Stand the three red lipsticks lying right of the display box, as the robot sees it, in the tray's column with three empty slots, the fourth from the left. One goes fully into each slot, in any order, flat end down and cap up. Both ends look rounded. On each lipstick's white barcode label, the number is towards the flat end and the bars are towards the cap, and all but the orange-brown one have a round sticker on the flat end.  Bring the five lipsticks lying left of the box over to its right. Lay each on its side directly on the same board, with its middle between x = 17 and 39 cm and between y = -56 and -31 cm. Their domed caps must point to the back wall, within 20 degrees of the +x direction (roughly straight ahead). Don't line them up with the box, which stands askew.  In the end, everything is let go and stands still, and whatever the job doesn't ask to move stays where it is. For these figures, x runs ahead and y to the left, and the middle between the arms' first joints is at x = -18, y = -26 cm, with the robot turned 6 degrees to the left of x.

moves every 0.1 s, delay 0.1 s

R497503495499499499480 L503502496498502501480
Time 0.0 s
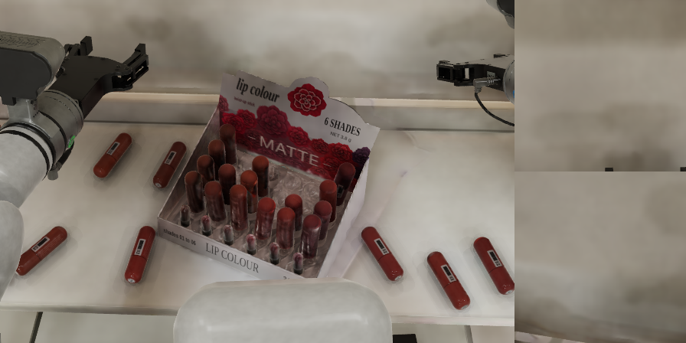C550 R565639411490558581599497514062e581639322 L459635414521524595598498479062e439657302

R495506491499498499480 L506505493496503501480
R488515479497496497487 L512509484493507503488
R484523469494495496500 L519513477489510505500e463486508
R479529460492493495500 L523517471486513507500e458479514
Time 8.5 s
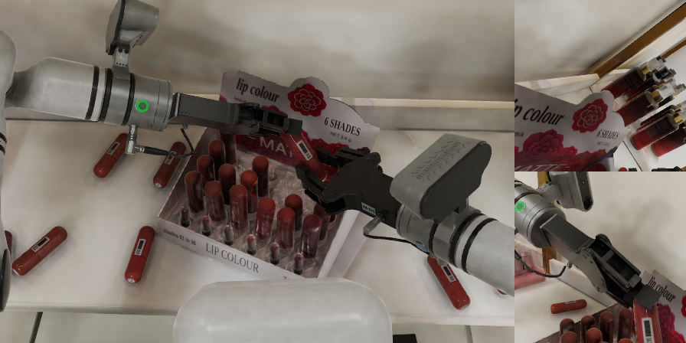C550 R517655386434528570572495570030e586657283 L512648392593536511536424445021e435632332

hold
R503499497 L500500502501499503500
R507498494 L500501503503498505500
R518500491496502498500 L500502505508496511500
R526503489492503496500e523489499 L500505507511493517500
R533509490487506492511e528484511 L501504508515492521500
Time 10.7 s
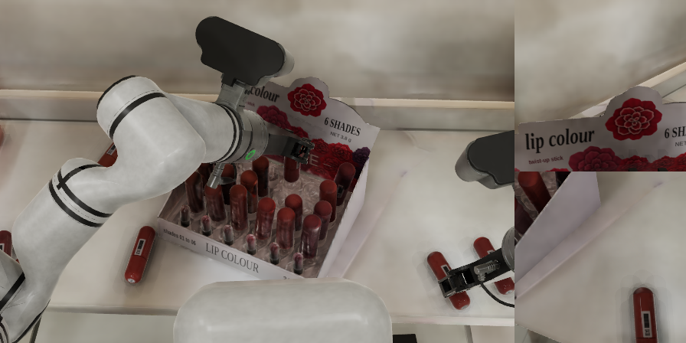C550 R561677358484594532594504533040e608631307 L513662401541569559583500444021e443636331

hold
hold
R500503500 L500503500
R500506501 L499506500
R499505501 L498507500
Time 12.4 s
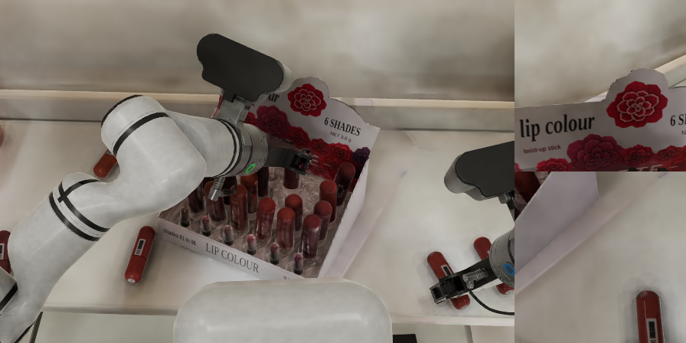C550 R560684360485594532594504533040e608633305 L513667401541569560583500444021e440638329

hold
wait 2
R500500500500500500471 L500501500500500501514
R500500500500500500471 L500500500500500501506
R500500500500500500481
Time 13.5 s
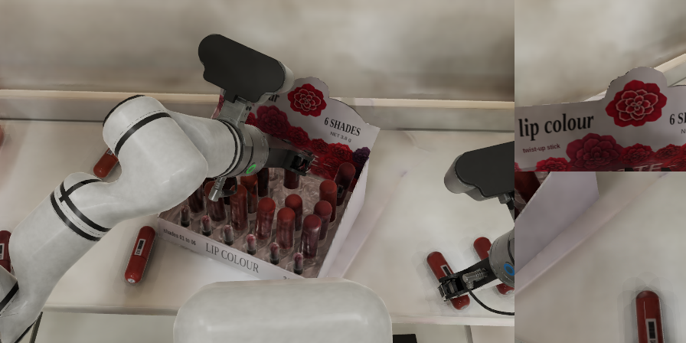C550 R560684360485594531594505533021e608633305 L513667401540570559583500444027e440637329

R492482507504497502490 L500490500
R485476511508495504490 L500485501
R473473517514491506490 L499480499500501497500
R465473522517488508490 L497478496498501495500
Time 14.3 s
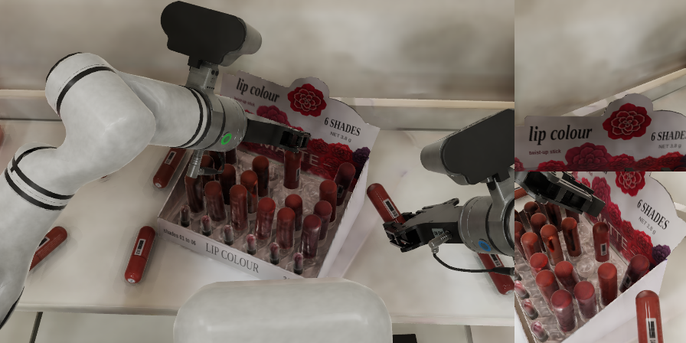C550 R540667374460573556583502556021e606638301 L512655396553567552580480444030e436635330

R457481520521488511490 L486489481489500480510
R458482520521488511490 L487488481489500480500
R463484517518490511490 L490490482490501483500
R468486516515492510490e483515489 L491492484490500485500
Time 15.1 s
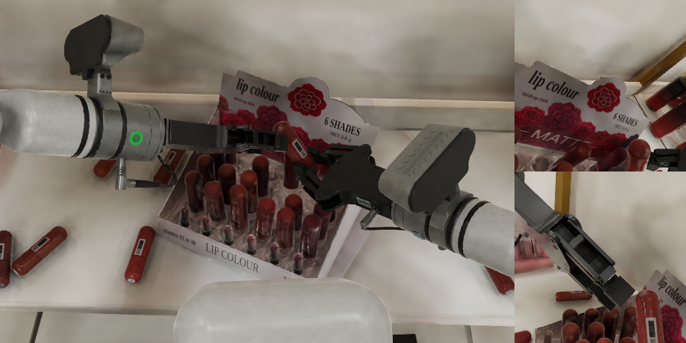C550 R515656388432532566565487575021e596651290 L505647385579551535562437453042e427642320

hold
hold
hold
L502500503
L504500506
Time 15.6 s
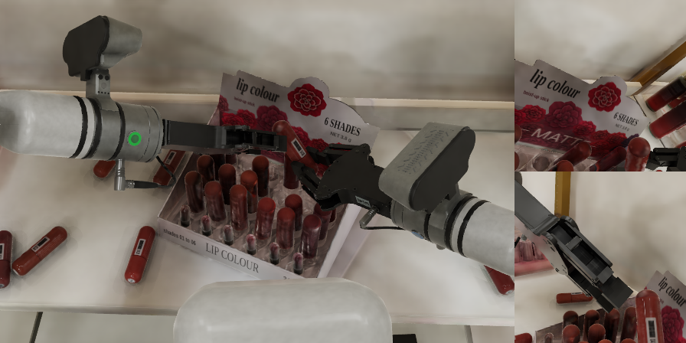C550 R514656388432532565565487575021e596651291 L505647385579551535562436454042e427642320

L509500514
L513500519
L512499516
L508498511501500500500
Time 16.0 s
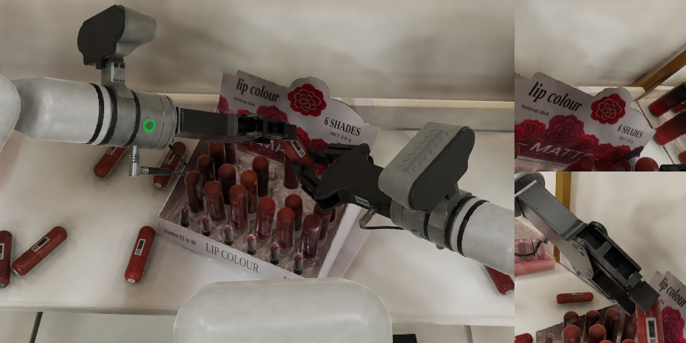C550 R514656388431532565565487575021e596651291 L508647390579551535562436454042e429640323

L504499506501500501474
L502499502501500500474
L501499501501500500483
L501499500500500500495
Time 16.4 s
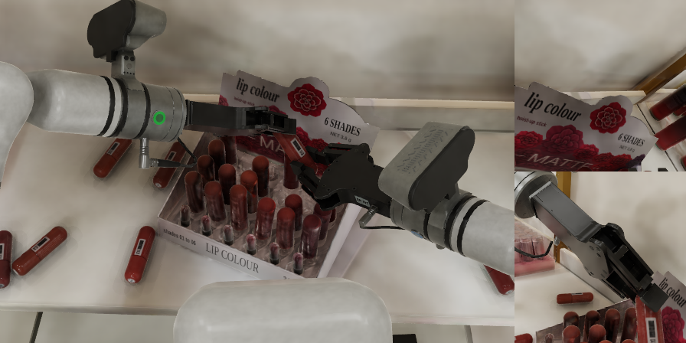C550 R514655388431532565565487575021e596651291 L510647392578551536562437454021e430639325

L501499500500500500495
L501499501501500500495
R500500500500500500514 L500499500501500500505
R500500500500500500511
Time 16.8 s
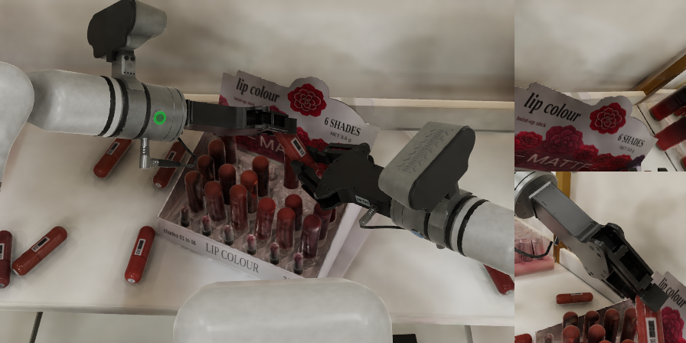C550 R514655388432532565565487575022e596651291 L510647392578551536562437453021e430640325

R500500499500500500507
hold
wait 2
R504499497 L500501500501500503500
R508498494 L500502501503499506500
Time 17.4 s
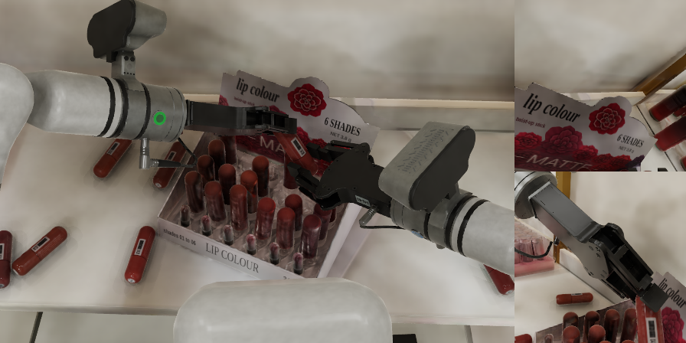C550 R514655387431532565565487575030e596651290 L510647392578551536562437453021e430639325

R521499491496503498500 L500504501507498513500
R532501488493506496500 L500506501510498519500
R544506488488510493511 L501506501513498525500
R551511489483512491511 L500506502515497528500
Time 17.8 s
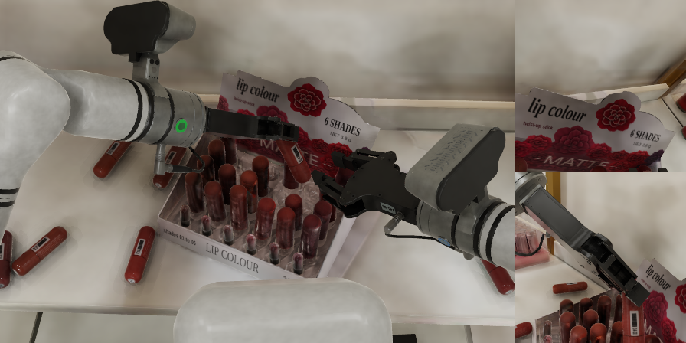C550 R524655383436539566570493571032e601648288 L510651393565562544575457451021e432637327

R555514491482513489507 L502509502515498526500
R554515491481514489500 L502514503514498524500
R553517487481514488500 L502519503509498517500
R553519484482514488500 L504519502506499511500
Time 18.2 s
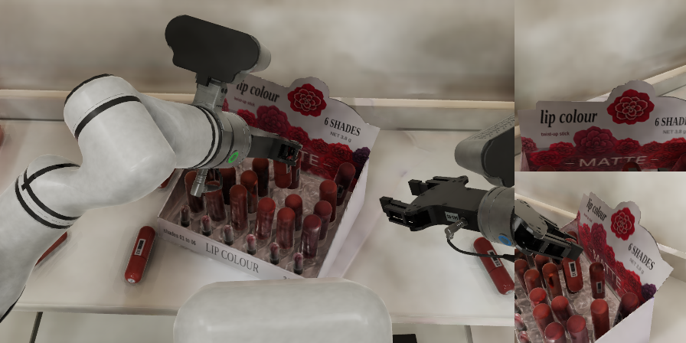C550 R545662378456565562583503555041e610639292 L510657394539570560586496449021e438633332

R551522480482514489500e510480510 L501515502503499505500
R551525477482515489500e507485508 L502509500
R544523478484513490500 L498504501
R540521480486512491500 L499502500
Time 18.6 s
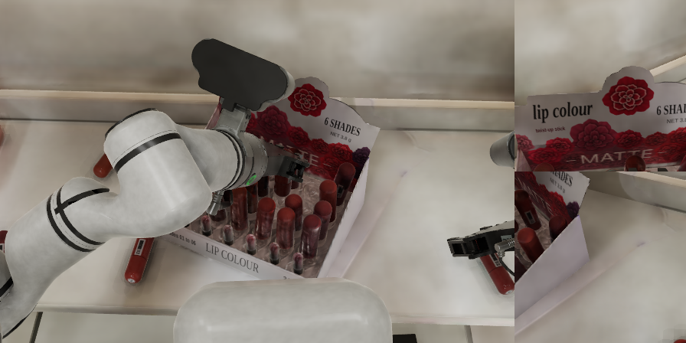C550 R566672368479585549594503535041e614631296 L510662394534570563586503450021e440635331

R527514487491508494500
R517508493495505496500
R508503498498502498500
R503500500
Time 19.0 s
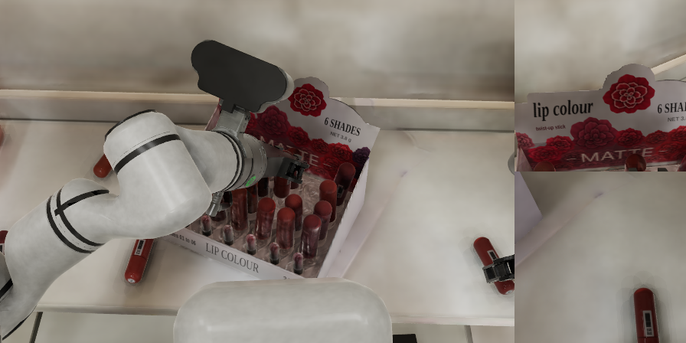C550 R575677362490591540597500525041e615628297 L510662394534570563586503450021e440635331

hold
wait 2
R500503501 L500503500
R499506502 L500506500
R499505502 L499506500
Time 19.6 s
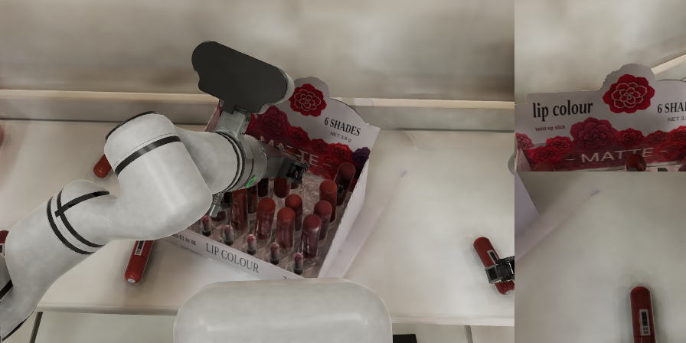C550 R576678363490591539597499525041e615628297 L510663394534569563586504450021e440635331

R499505502 L499505500
R499506502 L499504501
R499507502 L500504500
R499508503 L500504500
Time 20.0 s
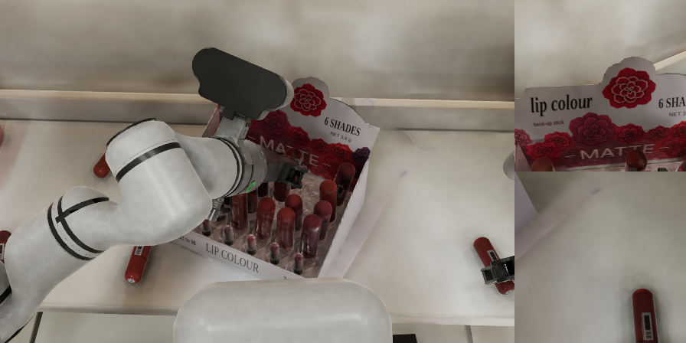C550 R575680364490591539597499525041e615629297 L510664394534569563586504450021e440636330

R499508503499499501500 L500504500
R499506502 L499503500
R499506502 L499505500
R499507502 L499507500
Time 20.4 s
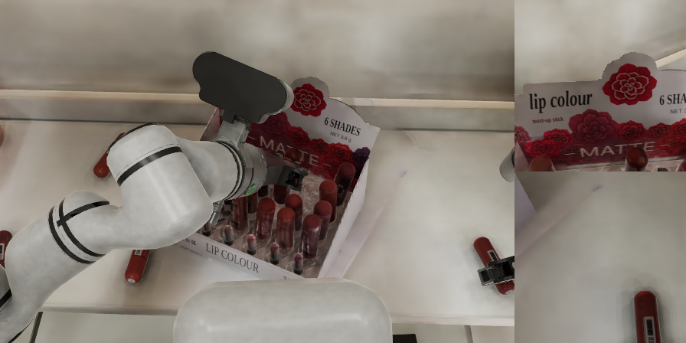C550 R575682365489592539597500526041e614630297 L510666394534569563586504450021e439637329

R499506501 L499506500
R500503500 L499503500e497497501
Le497496502
hold
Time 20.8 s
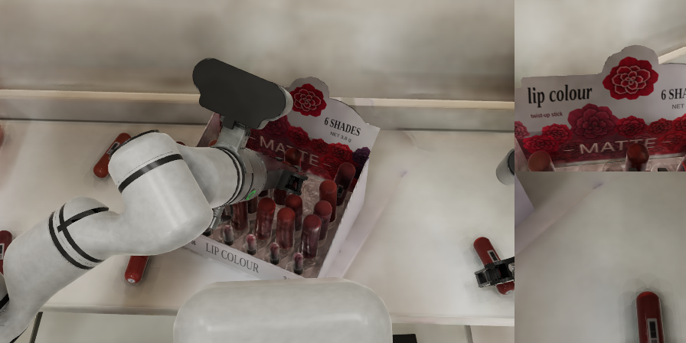C550 R575684365489592539597500526041e614631296 L510667394534569563586503450021e439638329

hold
hold
R500500501501500500471 L500500500500500500514
R500500501501500500471
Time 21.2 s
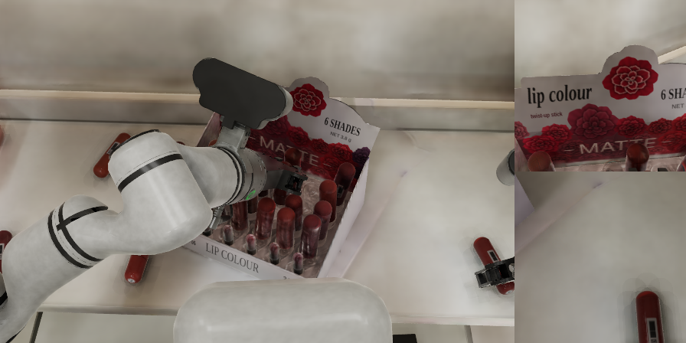C550 R575684365489592539597500526036e614631296 L510667394534570563586504450023e438637329

R499500500500500500481
R499500500500500500492 L500500500500500500492
R499500500500500500492 L500500500500500500491
R500500500500500500492 L500500500500500500494
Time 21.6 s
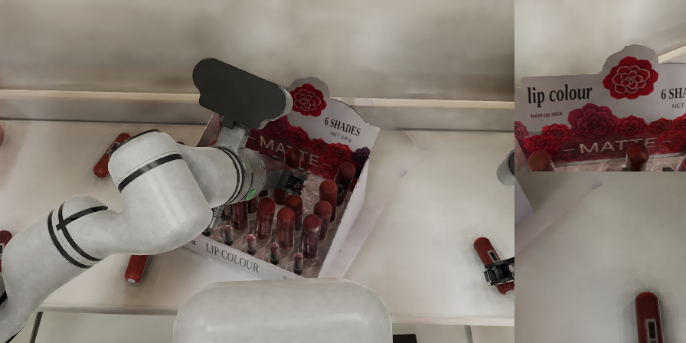C550 R575684365489591539597500526021e614631296 L510667394534570563586503450029e438637329

hold
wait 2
R499496500 L500498500
R499491500 L500496500
R492482505504496501490 L500492500
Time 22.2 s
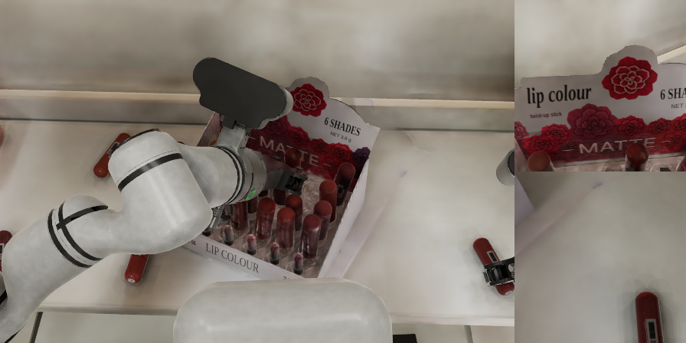C550 R575684365489592539597501526021e614631296 L510667394534570563586503450026e438637329

R485476509508493502490 L500488500
R473474515513489505490 L500482500500501499500
R465474519517487506490 L499479499499501498500
R460476519519486508490 L497479496498502494500
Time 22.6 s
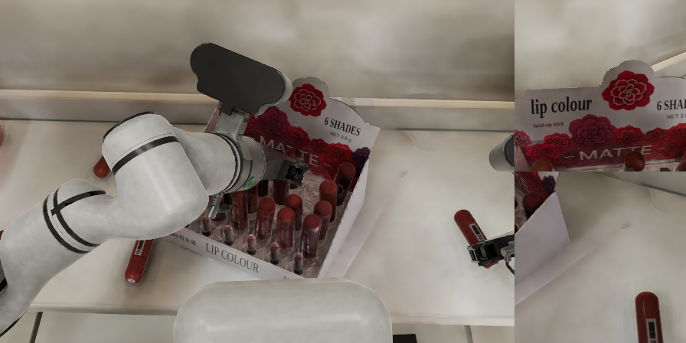C550 R566674370480585549593500538021e614631296 L510662394535570562586502449026e438635331

R458477520519484508490 L496481493498503490500
R457480519519485508490 L492485491496504485517
R456482517520485508490 L491488488495505482517
R454485513520486508490 L489491489494504481511
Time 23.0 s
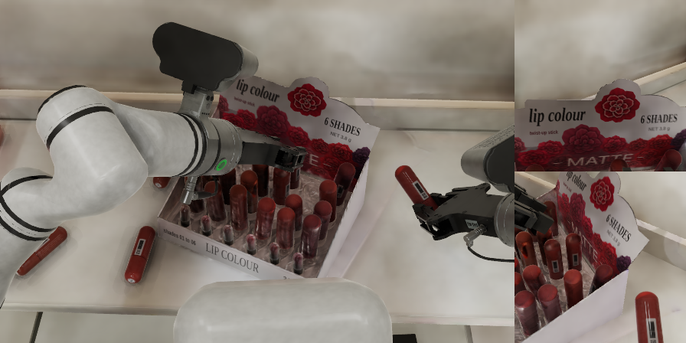C550 R549665379459565564581493559021e610639290 L509654390551566556582485444036e432635328

R454487513520487509490 L490492490494504481500
R453488512520486509490 L490494492494504481500
R454488512520486509490 L490495492494504481500
R459488510517488508490e482513500 L491496494494504482500
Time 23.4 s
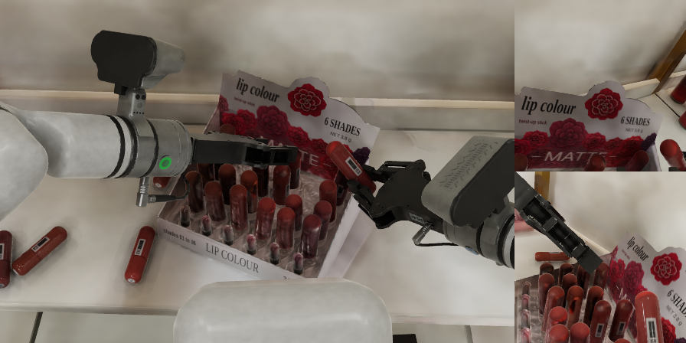C550 R529659385439539569566478572021e603648284 L507650386571553546569460440042e423642318

R465490510514490507490e484510506 L493497495494503484500
R473492507510493506490 L495498497496501489500
R484495505505496505490 L497499498497501493500
R493497503502498502490 L499500499499501496500
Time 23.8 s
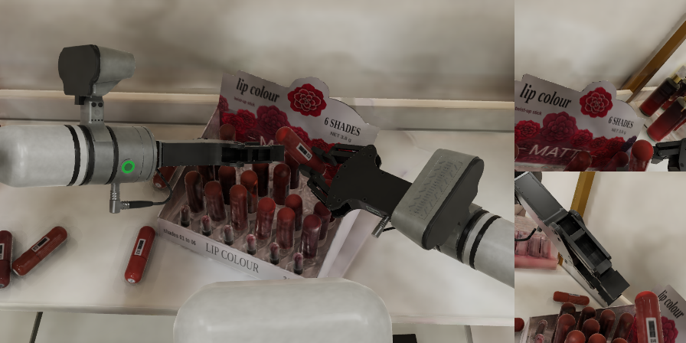C550 R516656388428522565558467575021e597651286 L504648384582542539557444440042e421646311

R498499501
hold
hold
hold
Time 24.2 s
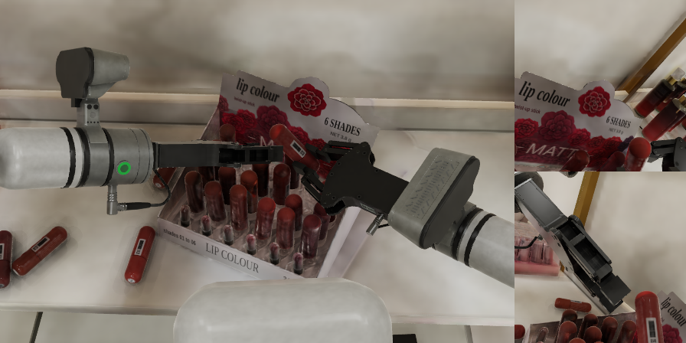C550 R514655388426520565557468575021e597651287 L504648384583540539556443440042e421646311

L502499503
L504498506
L509496513501499500500
L513496517
L512496514501500501500
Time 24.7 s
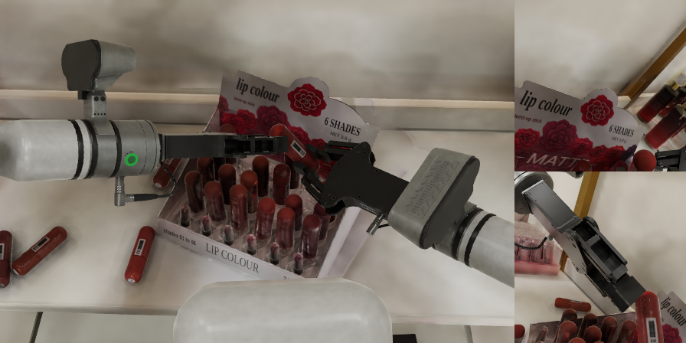C550 R514655388427520565557468575021e597651287 L506647388583540540556443440042e423645313

L508497509
L504499504501500500473
L502500502501500500473
L501501500500500500483
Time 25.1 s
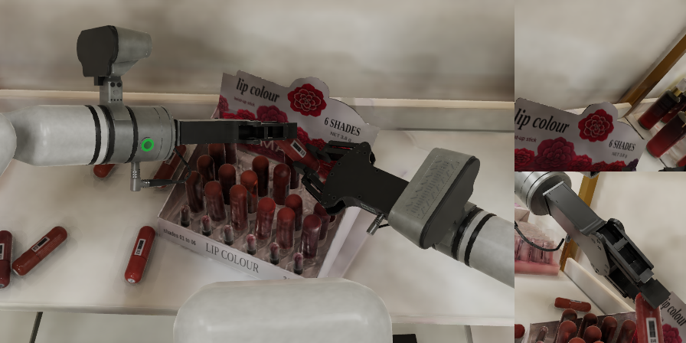C550 R514655388427520565557468575021e597651287 L509646391582540541557444440027e425644316

L501500499500500500495
L501500499500500500495
L501500499500500500495
R500500500500501500514 L501500499500500500505
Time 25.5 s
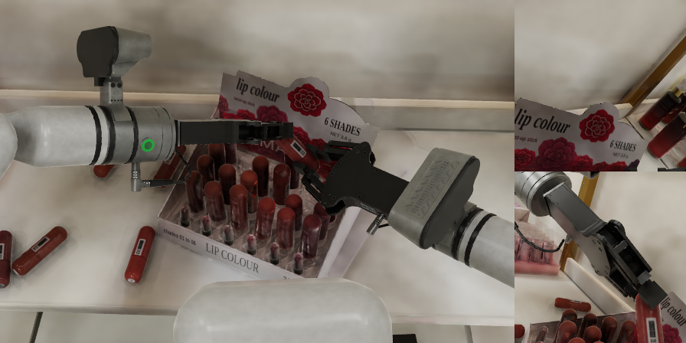C550 R514655388427520565557467575021e597651287 L509646391582540541557444440021e425644316

R500500500500501500511
R500500500500500500507
hold
hold
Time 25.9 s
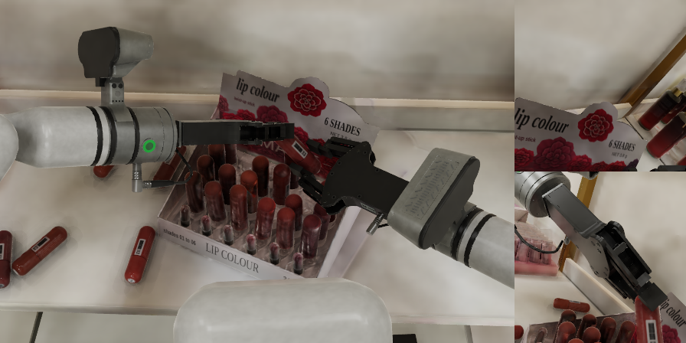C550 R515655388427520565558467575030e597651286 L509646391582540541557444440021e425644316

hold
R504499498 L499501500500500504500
R507498495 L499502499501499507500
R516497492497503501500 L498501498503498515500
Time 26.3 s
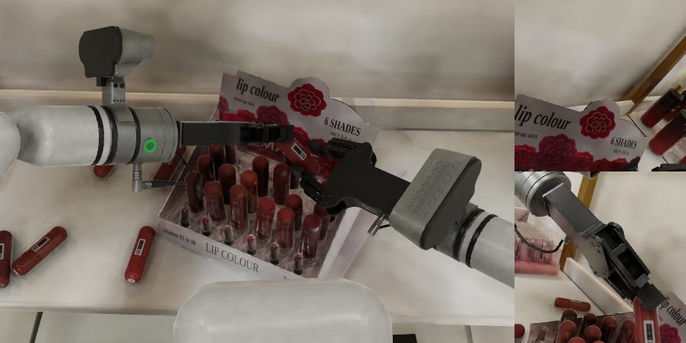C550 R515655388427520565558468575030e598651286 L509647390581542541559445441021e425643318

R523496491493505502500 L497503497503498521500
R530496495488509503511 L497502497506498527500
R534498499483512504511 L495503497506497531500
R531498501484512503507 L498508497506498529500
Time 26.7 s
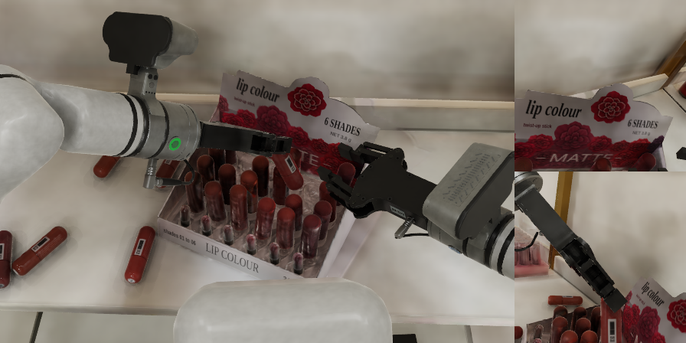C550 R525653385432526569567483572037e601649281 L507651388562564546576468443021e425634326

R527498502485511503500 L499514499506499525500
R518498502490507502500 L501521499504499518500
R510498502495504500500 L503522500503499511500
R504500500497502500500 L502517499501500505500
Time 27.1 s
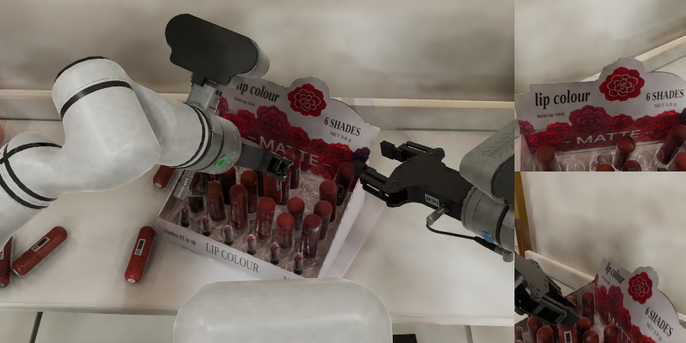C550 R535652386440536572577500564040e604647282 L506658388538576553583497444021e432626335

L502509499
L500504501
hold
hold
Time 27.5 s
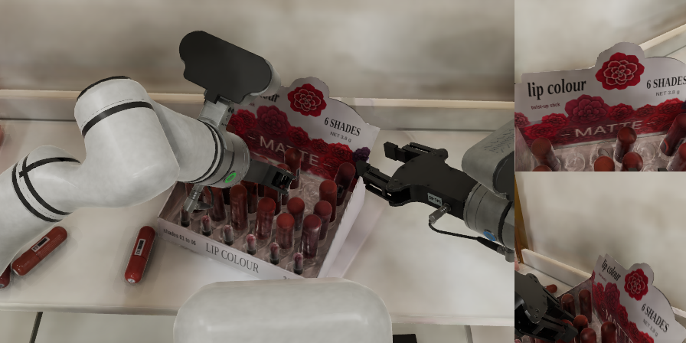C550 R535653386441537572578501563040e604646282 L507662387536577553583500444021e434627334

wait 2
L501503501
L501506502
L500504501
L499504500
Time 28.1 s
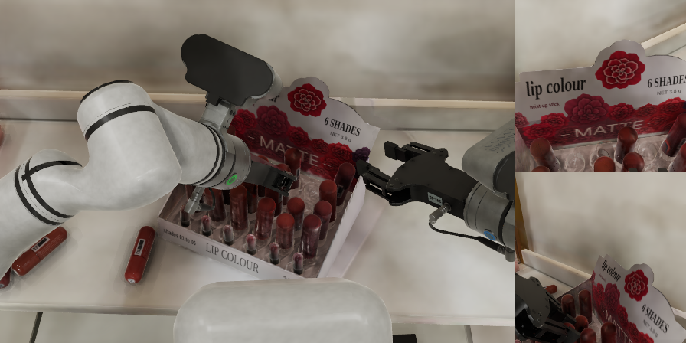C550 R535652386441537572578501563040e604646282 L507663388536577553583500444021e434628334

L500506500
L500506500
L501505500
L500506500
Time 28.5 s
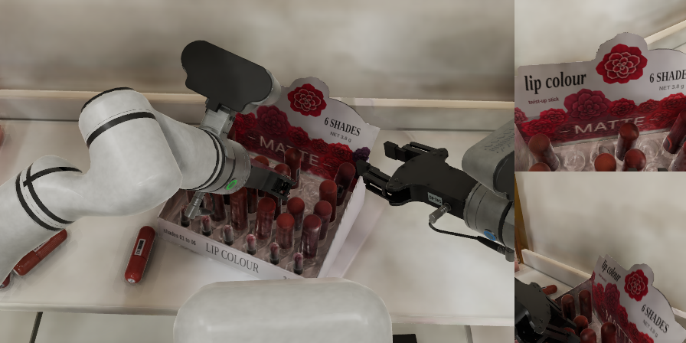C550 R535652386441537572578501563040e604646282 L507665388536577553583500444021e433629333

L500505500
L500502500
hold
hold
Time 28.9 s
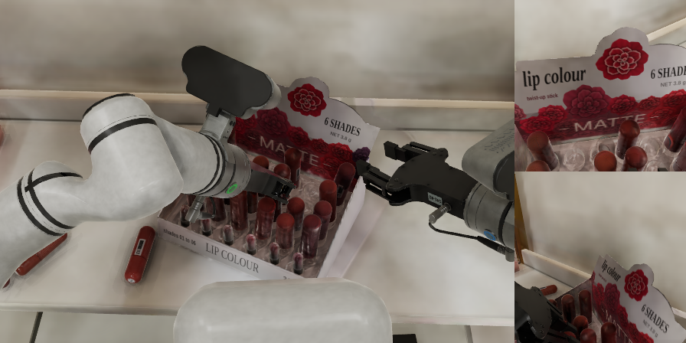C550 R535652386441537572578501563040e604646282 L507667388536577553583500444021e433630333

hold
L500500500500500500514
hold
hold
L500500500500500500492
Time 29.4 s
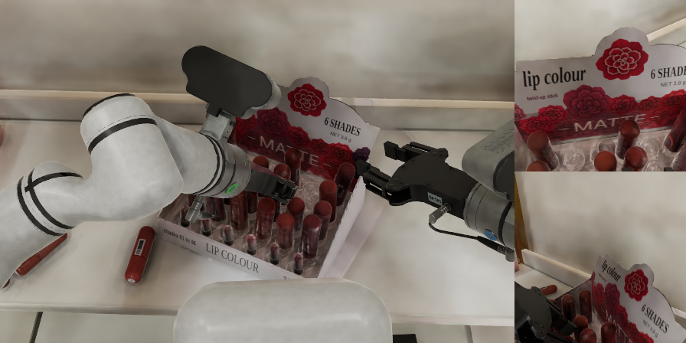C550 R535652386441537572578501563040e604646282 L507667388536577553583500444033e433630333

L500500500500500500490
L500500500500500500493
hold
hold
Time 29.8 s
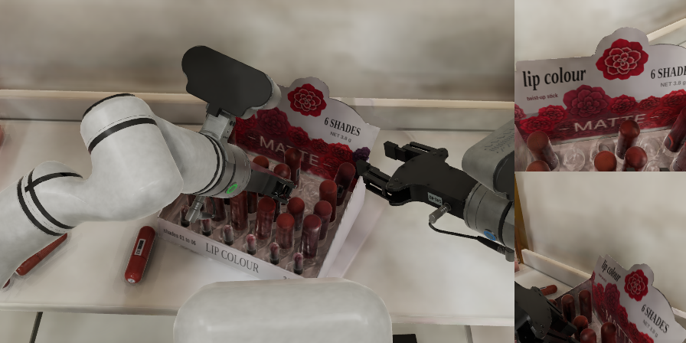C550 R535652386441537572578501563040e604646282 L507667388536577553583500444025e433630333

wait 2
L500498500
L500496500
L499488500
L498482500
L488478499501496500500
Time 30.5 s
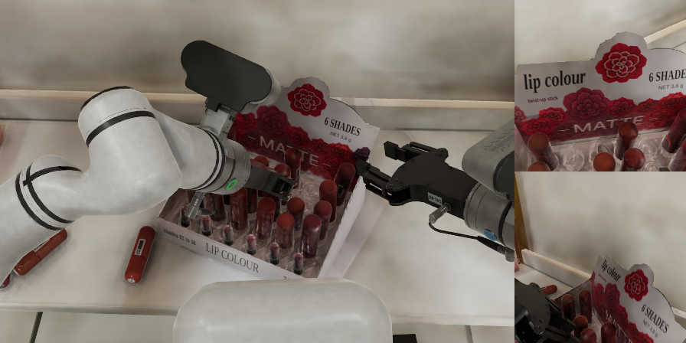C550 R535652386441537572578501563040e604646282 L507664388536577553583499444025e433629334

L478478497500494501500
L462485495498490502500
L451491493497487501500
L447506489494486502518
